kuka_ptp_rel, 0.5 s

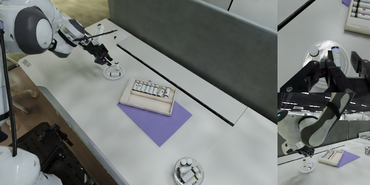R joints 36 41 4 -95 -53 126 -57, 604 331 118, 43 -45 -78, -75 -66 -3, 32. Camera 171 -336 833, 43 43 -79, 71 -71 0

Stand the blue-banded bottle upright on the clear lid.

PTP_REL {A1 4.37, A2 5.44, A3 -2.63, A4 2.40, A5 -4.27, A6 -2.43, A7 4.01}
GRIP(32.4)
